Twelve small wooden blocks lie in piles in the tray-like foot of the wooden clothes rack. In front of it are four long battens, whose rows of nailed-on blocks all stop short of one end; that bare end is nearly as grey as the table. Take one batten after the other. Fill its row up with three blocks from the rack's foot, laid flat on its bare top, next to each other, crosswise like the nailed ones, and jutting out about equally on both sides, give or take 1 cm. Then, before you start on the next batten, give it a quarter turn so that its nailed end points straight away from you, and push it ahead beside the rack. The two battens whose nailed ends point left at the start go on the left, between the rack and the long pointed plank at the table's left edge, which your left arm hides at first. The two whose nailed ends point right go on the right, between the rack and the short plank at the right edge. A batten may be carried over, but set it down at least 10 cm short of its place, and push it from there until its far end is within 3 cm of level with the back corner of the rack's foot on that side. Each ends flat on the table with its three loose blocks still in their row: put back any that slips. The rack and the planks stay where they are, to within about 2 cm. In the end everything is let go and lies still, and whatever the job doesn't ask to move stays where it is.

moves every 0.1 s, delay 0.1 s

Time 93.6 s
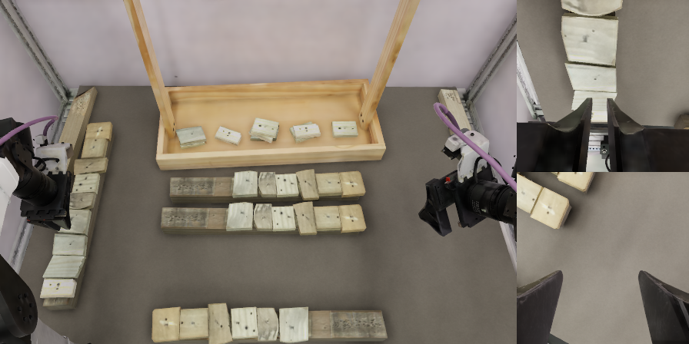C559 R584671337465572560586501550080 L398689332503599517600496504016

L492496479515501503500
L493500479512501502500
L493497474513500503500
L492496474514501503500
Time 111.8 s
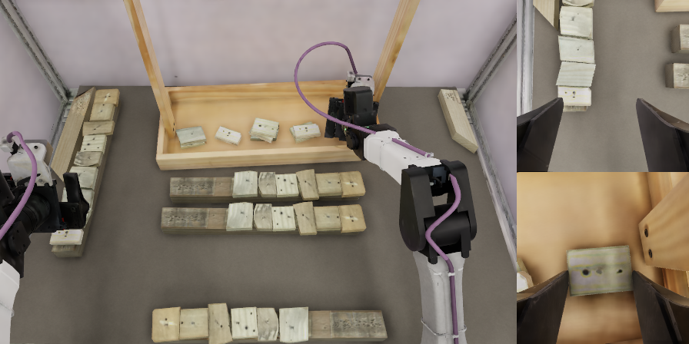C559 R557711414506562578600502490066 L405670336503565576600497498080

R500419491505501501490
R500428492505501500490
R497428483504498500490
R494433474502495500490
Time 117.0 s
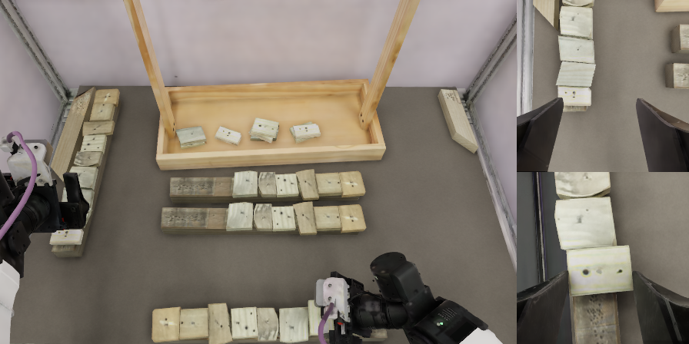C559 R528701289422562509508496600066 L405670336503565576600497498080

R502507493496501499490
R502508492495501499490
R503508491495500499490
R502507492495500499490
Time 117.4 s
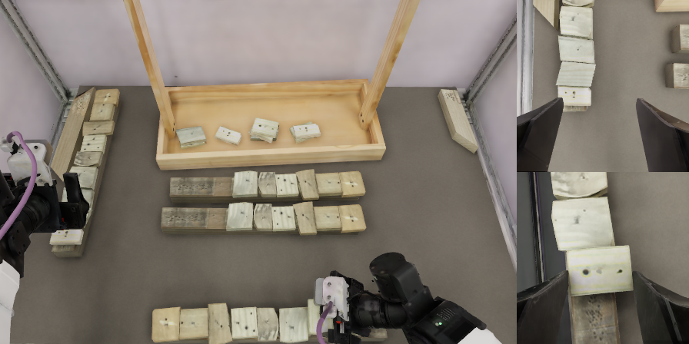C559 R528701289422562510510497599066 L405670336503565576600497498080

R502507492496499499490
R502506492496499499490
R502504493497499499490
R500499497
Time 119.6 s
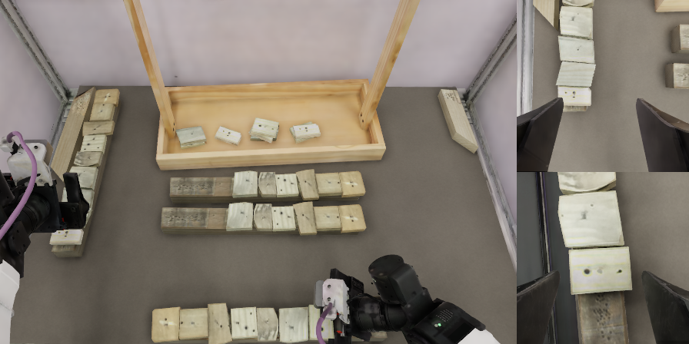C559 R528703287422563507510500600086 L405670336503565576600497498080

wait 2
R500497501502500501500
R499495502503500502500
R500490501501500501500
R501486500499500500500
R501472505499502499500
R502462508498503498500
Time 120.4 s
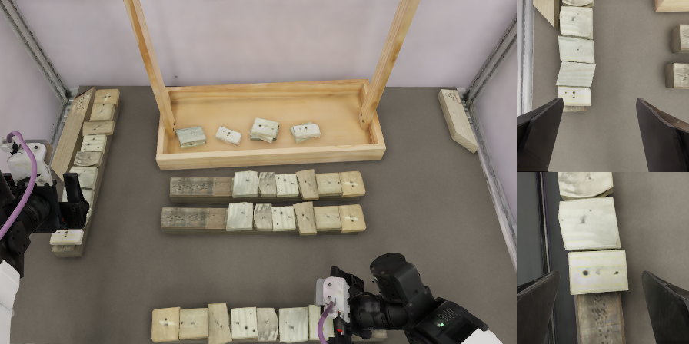C559 R527699288422562508510499600086 L405670336503565576600497498080

R503468520498508498500
R506482531497512497500
R508497537495516495500
R507507526493513495500
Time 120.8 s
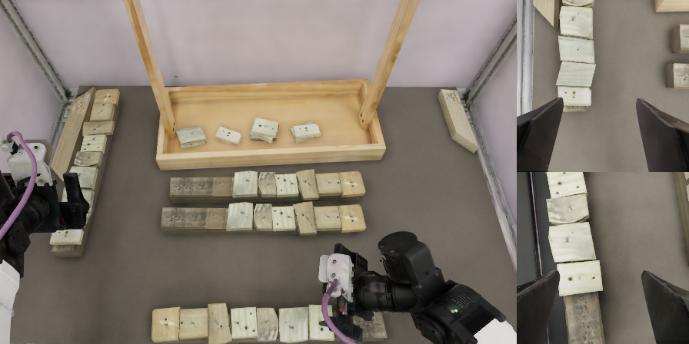C559 R527687296421560515515496599086 L405670336503565576600497498080

R505503531497513497500
R504499539500515498500
R503497551502518498500
R502498542502515498500
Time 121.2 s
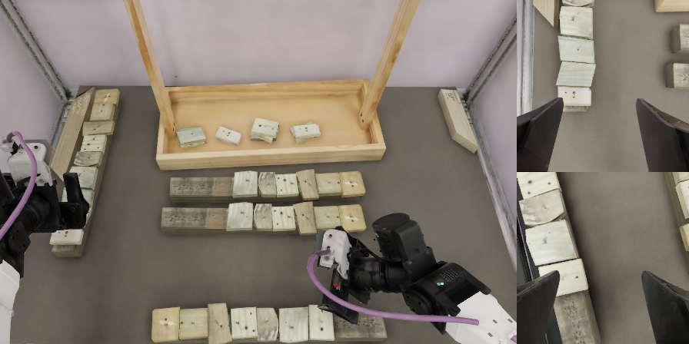C559 R528689306426564519528503596086 L405670336503565576600497498080

R503499543502516499500
R504498545502517499500
R504498554502519499500
R503498544502516498500
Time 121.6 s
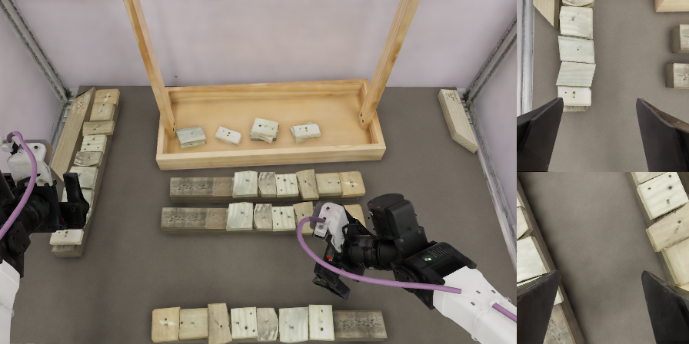C559 R528689316429565527538503592086 L405670336503565576600497498080

R504498544503516498500
R504497545503517498500
R505497553502519498500
R506499543502517499500
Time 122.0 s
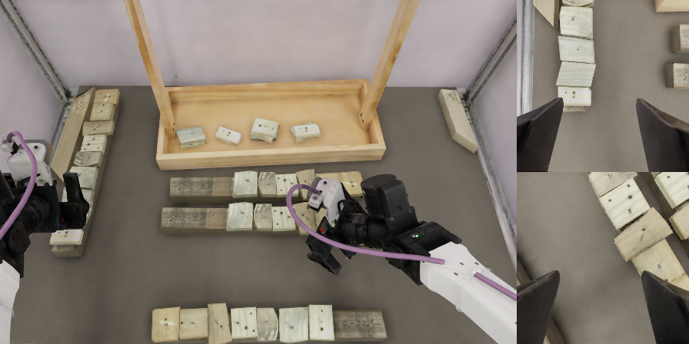C559 R527689330434566536551503586086 L405670336503565576600497498080

R506498544502517499500
R506498545502518499500
R505497554501520498500
R506498544502517498500
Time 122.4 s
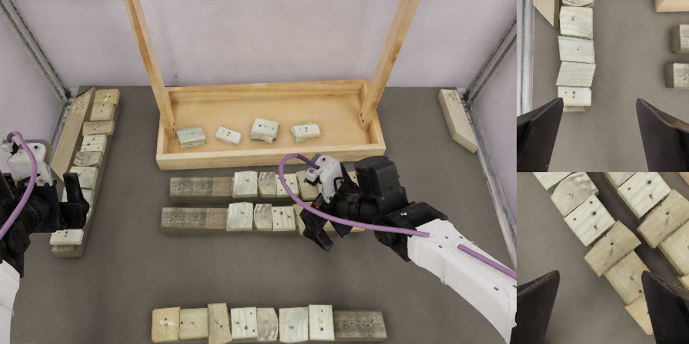C559 R527690340439567543560503580086 L405670336503565576600497498080

R508499543501518498500
R509498543501518499500
R508497552501520499500
R509500542501517498500
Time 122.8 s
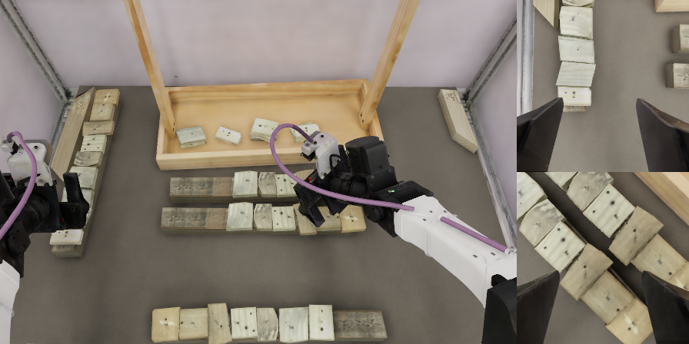C559 R527689355447567551571503570086 L405670336503565576600497498080

R509501541501518498500
R509500542501519498500
R509498551501521498500
R510500539500517498500
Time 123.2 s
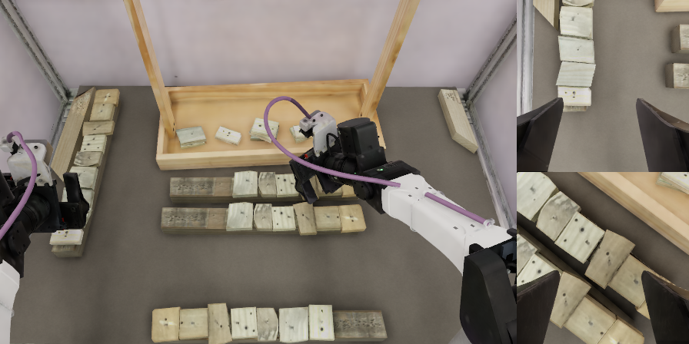C559 R527689367454567558579502561086 L405670336503565576600497498080

R512502537499518498500
R513503536498519498500
R511502540498519498500
R512504544498520497500
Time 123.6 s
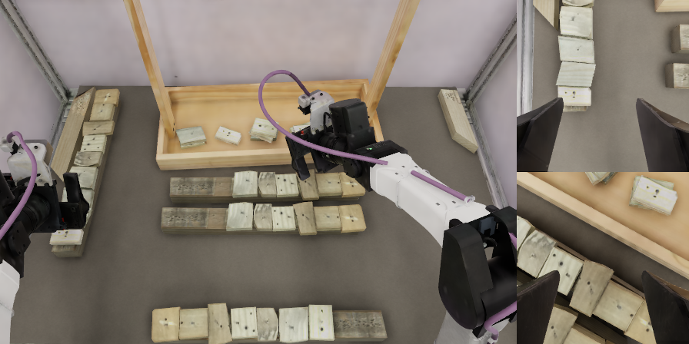C559 R527688378460567563586502552086 L405670336503565576600497498080

R514507543497521497500
R514506533497518497500
R515507533497519497500
R515508533496519497500
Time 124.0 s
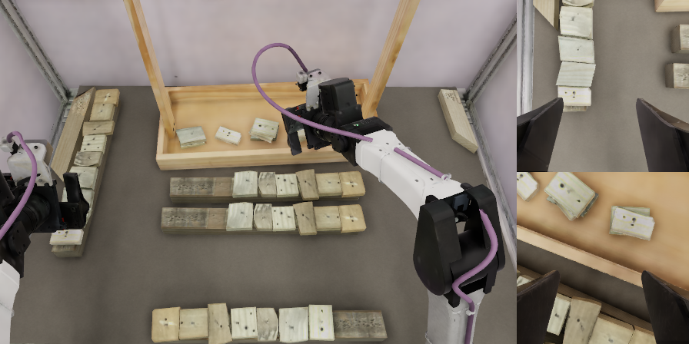C559 R527689392470568567592503539086 L405670336503565576600497498080

R514509539497519497500
R514514536497518497500
R516517523496516497500
R516520514496513497500
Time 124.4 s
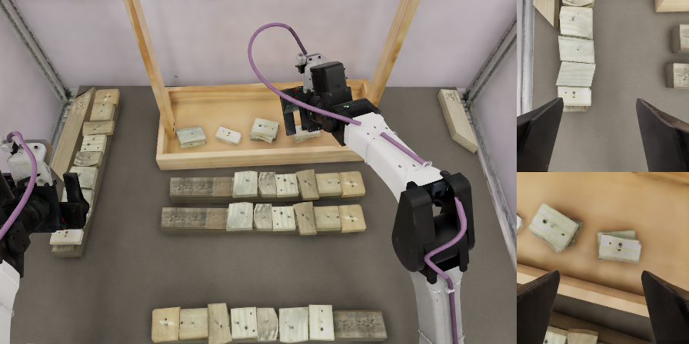C559 R526689403477568570596503529086 L405670336503565576600497498080

R515519510497510497500
R514516510498509497500
R513515511499508497500
R513513509499507497500
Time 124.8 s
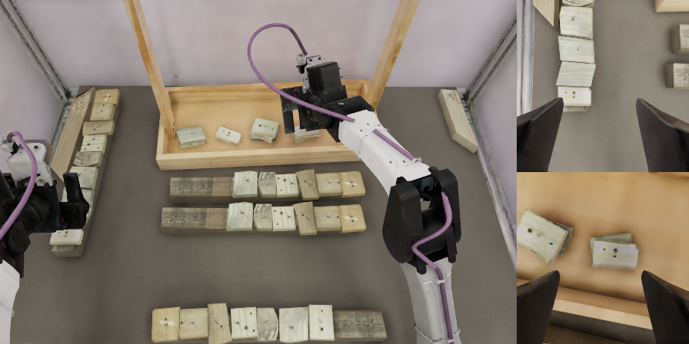C559 R527694406481570569597504524086 L405670336503565576600497498080

R512512507500506497500
R512510506500506497500
R512510506501506498500
R511511507501506498500
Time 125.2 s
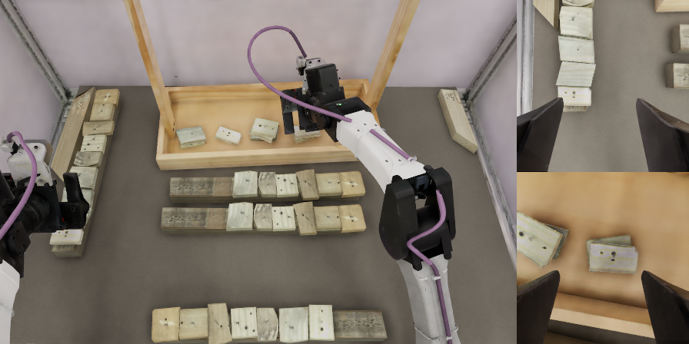C559 R528698407482571568597504522086 L405670336503565576600497498080

R511509507501505498500
R511508507501505498500
R510506506501505498500
R510503506502505498500
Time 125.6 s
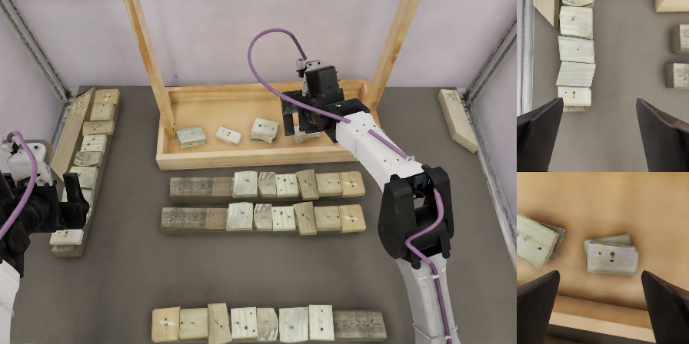C559 R528700408482572567598503522086 L405670336503565576600497498080

R509500506502505498500
R509500506502505498500
R508500506502505498500
R507500505502504499500
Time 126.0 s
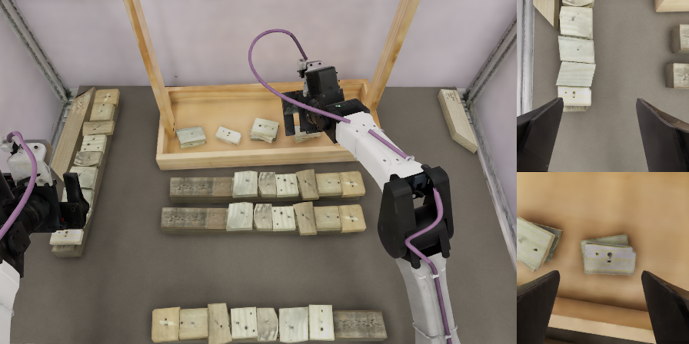C559 R529700408484571568598502520086 L405670336503565576600497498080

R504500504
R502499502
R500500500
R499501499
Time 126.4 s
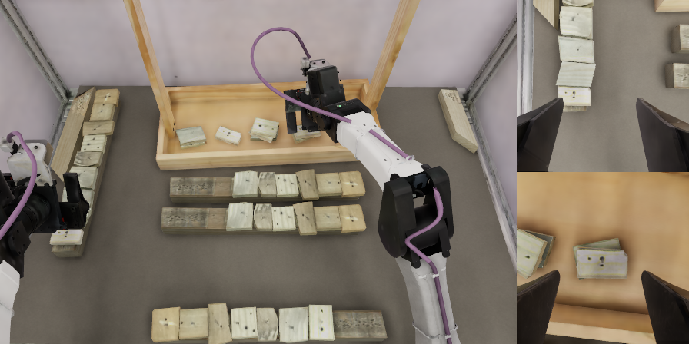C559 R531700410487570570599501517086 L405670336503565576600497498080

R499501498
R499502498
R499502498
R499501498
R499502498
R499502498
R499502498
R499502498
R500502498
R500501498
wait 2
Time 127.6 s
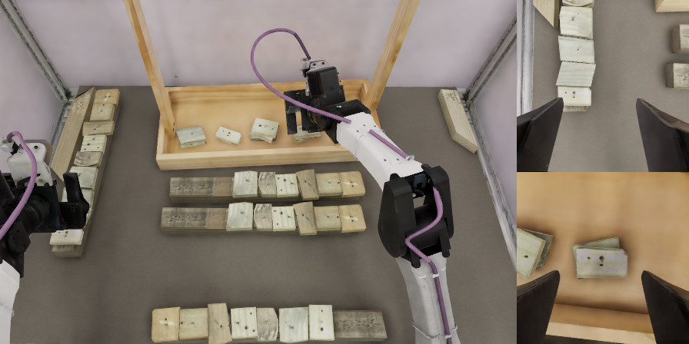C559 R531701409487571570599501517086 L405670336503565576600497498080

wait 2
R499502504
R499506508
R499512509
R498516510500501500500
R499515508
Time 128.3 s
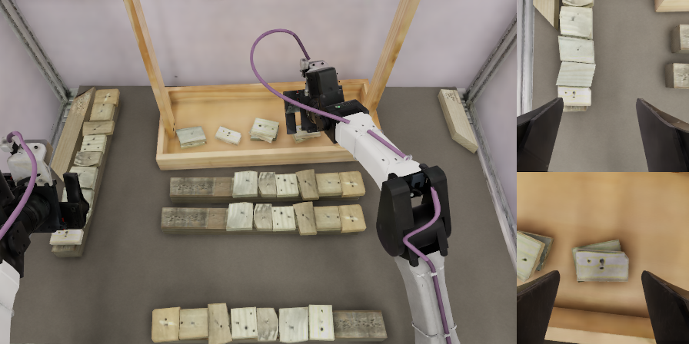C559 R531704410487571569599501517086 L405670336503565576600497498080

R499510508
R499505508
R499502508503501501500
R499503507503501501500
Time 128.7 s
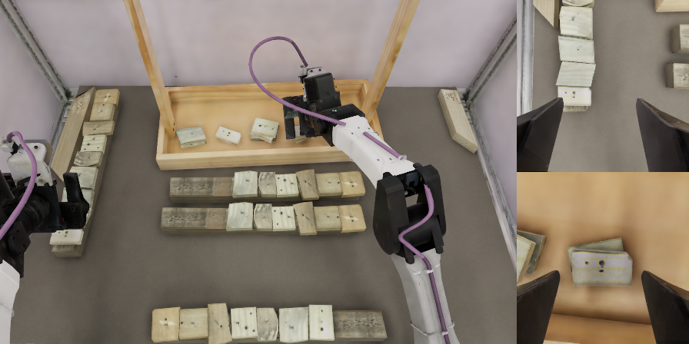C559 R531707411488572569599501517086 L405670336503565576600497498080

R500508505
R500512504
R500513502
R501511502
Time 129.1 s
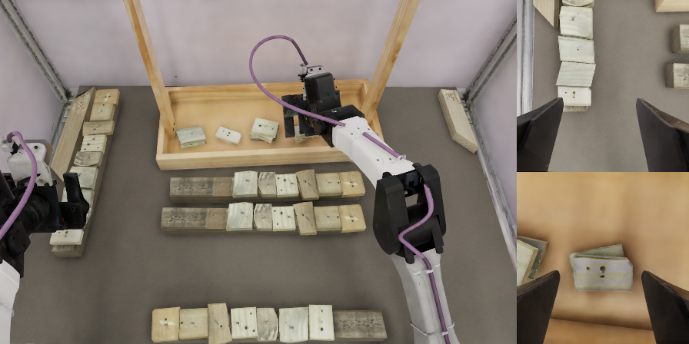C559 R530707412487570570599501517086 L405670336503565576600497498080

R501510501
R501509501
R501509500
R501509500
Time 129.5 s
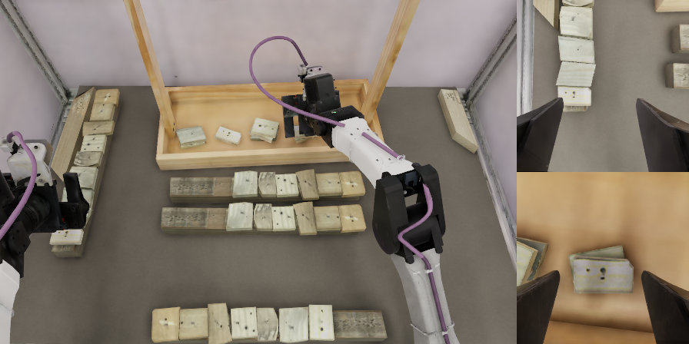C559 R530707412487570570599501517086 L405670336503565576600497498080

R501508500
R501506500
R501503500
R501499501
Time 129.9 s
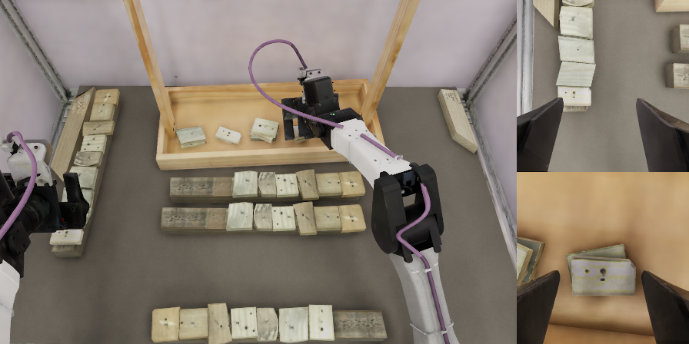C559 R530710412487571569599501517086 L405670336503565576600497498080

R501497501
R501497501
R501497501
R501497501
R501497501
R501497501
R500497501
R500497500
R500497500
R500497500
R500497500
R500497500
R500497500
R500497500
R500498500
R500498500500500500460
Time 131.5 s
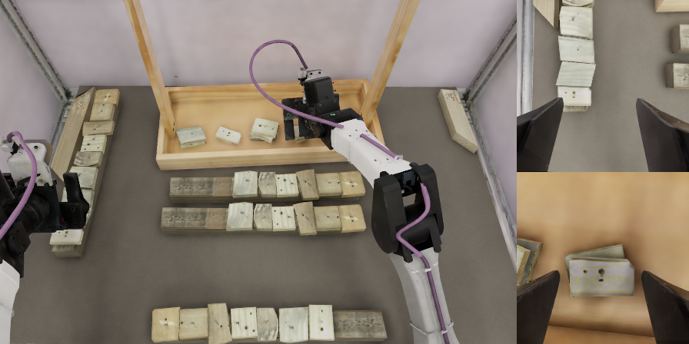C559 R530710412488571570599501516086 L405670336503565576600497498080

R500498500500500500460
R500498500500500500460
R499497500500500500460
R499498500500500500460
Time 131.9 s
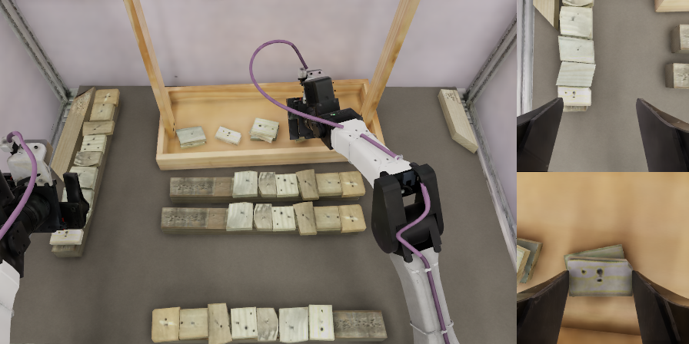C559 R531710412488571570599501516064 L405670336503565576600497498080

R500498500500500500460
R499481502503500501490
R499463504506500502490
R499455502506500502490
R499448500506500502490
R499436496505499502490
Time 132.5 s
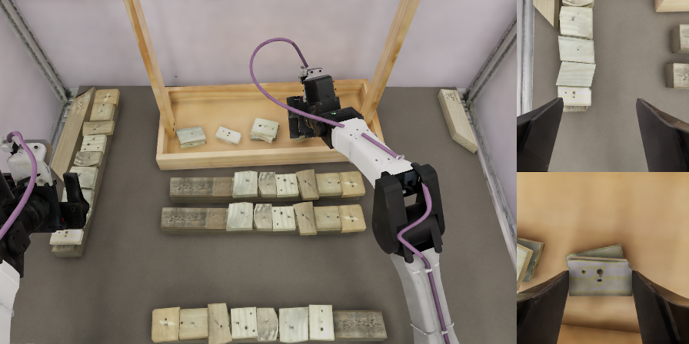C559 R531706412487570571599502516064 L405670336503565576600497498080

R500429492504499501490
R501429480503496501490
R503432469503493501490
R504448458502489500490
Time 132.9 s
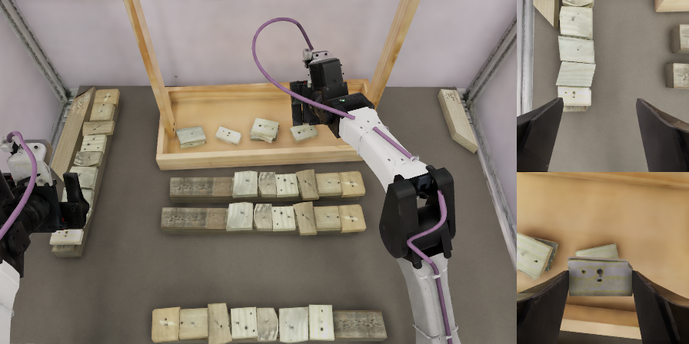C559 R532689409487567573599502516064 L405670336503565576600497498080

R503464453501485499490
R501483452501482499490
R499495454501480499490
R496498469502483500490
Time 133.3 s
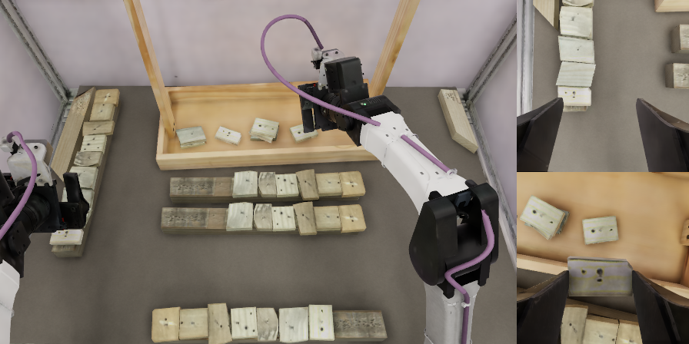C559 R534681395481569570597501526064 L405670336503565576600497498080

R494494471504482501490
R495490471506481501490
R497493467505482501490
R498489464505481501490
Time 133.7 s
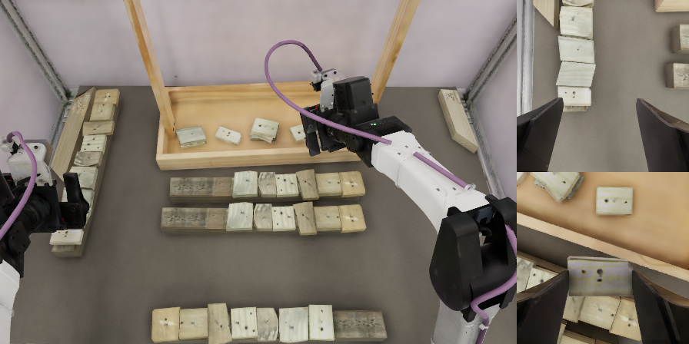C559 R534684381471571564591501541064 L405670336503565576600497498080

R497488464506480502490
R498492458505478501490
R497495469504482501490
R496495469504482501490
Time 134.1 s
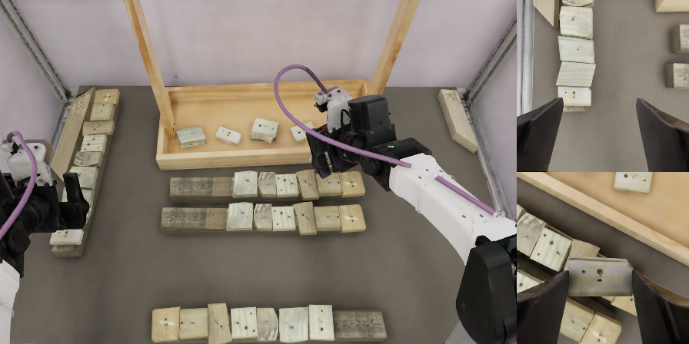C559 R536682368461570561584500554064 L405670336503565576600497498080

R496497467504481501490
R498502456502479500490
R497499465502482501490
R497497465503481501490
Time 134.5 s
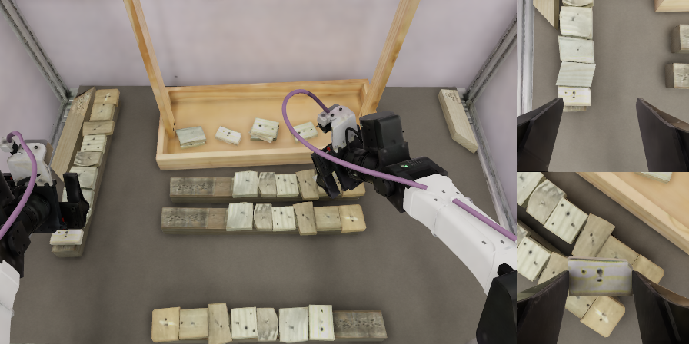C559 R536681358454568556576498565064 L405670336503565576600497498080

R497501460501480501490
R500508450499479500490
R498506459499482500490
R498504458499481500490
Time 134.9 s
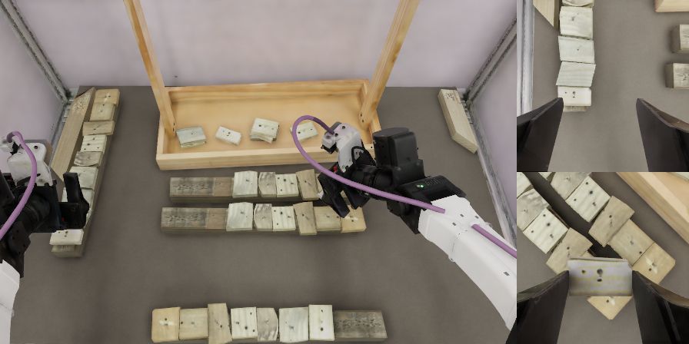C559 R537681349447567552568497573064 L405670336503565576600497498080

R498506456499480500490
R500510447498478499490
R499509456497482500490
R498508455497481500490
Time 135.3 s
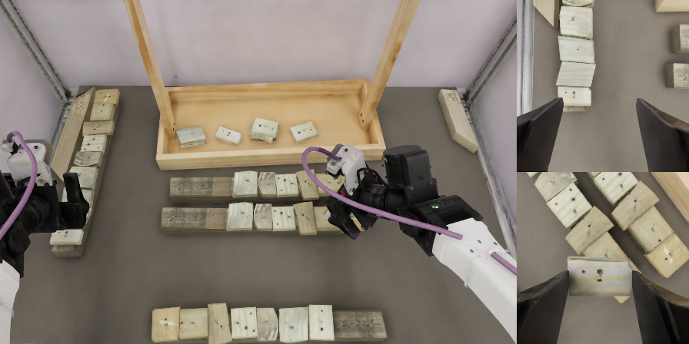C559 R538680336441568544555494583064 L405670336503565576600497498080

R498509454497480500490
R500513444496478500490
R499510453496482501490
R499508453496481501490
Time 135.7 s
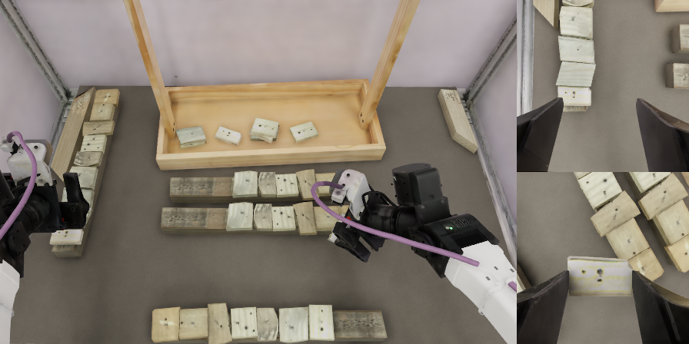C559 R539681324436568536543492590064 L405670336503565576600497498080

R499510451496480501490
R500513443495478500490
R499512451494482500490
R499510451494481501490
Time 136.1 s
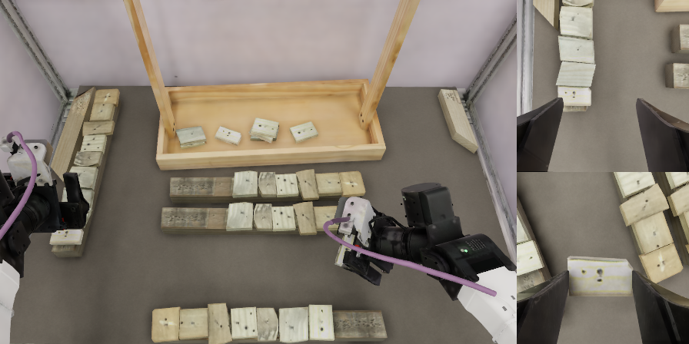C559 R540681313433569528530490595064 L405670336503565576600497498080

R499511449494480501490
R500514440493478501490
R499511449493482501490
R498517450491482501490
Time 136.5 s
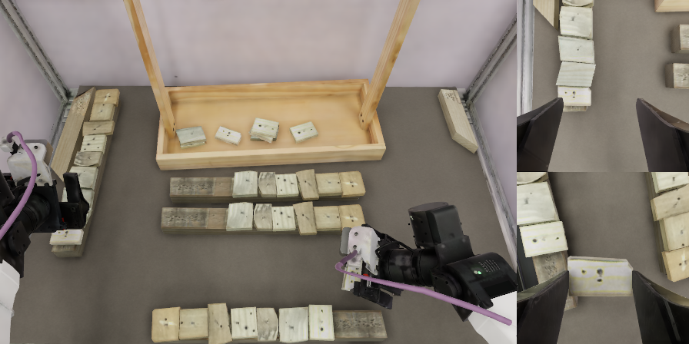C559 R542682302431570519516489598064 L405670336503565576600497498080

R498526451488482500490
R498531451486482500490
R497534459488485501490
R495532471491489503490
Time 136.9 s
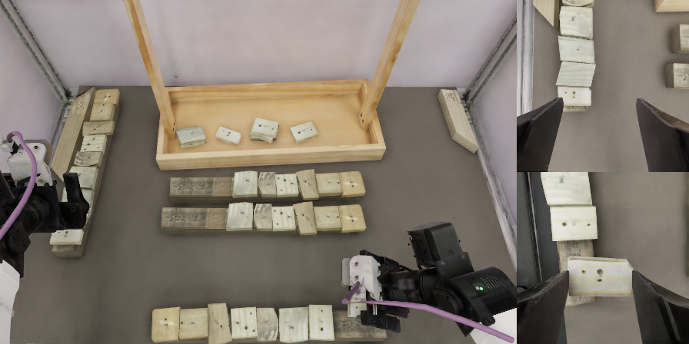C559 R543689292432573507505494600064 L405670336503565576600497498080

R494528478493492503490
R490523486495493504490
R487517491497494505490
R487516493497495505490
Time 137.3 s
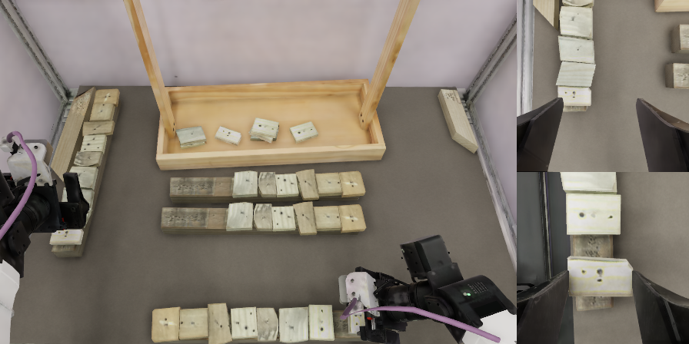C559 R543697289433574503501498600064 L405670336503565576600497498080

R488515492496496505490
R489513492495497504490
R489511491495498504490
R489511491494498504490
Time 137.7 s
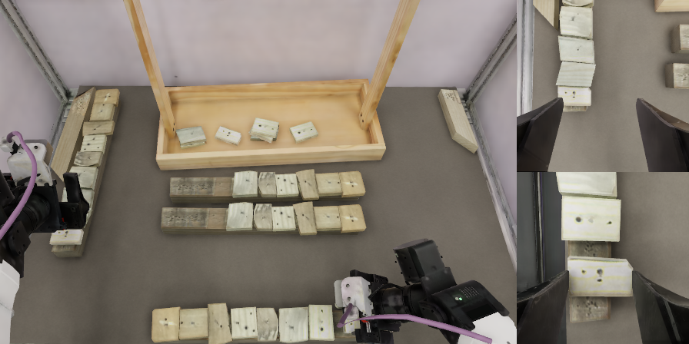C559 R541700289431572503499494600064 L405670336503565576600497498080

R489512490494498503490
R490512491494498502490
R491510490494498502490
R495508491494499502490
